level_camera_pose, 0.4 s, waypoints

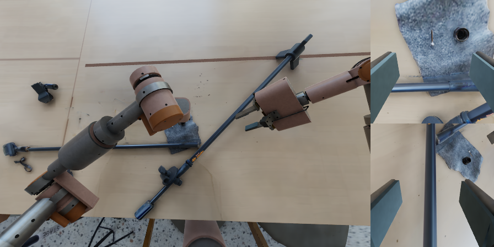R 175 496 123, -69 70 -19, -65 -47 60, 50. L -76 519 132, 0 100 0, 100 0 -1, 59. Camera 613, -4 97 23, 100 4 0
R544624281431570481435453560050 L481630283500600500600500499059

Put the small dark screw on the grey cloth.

done
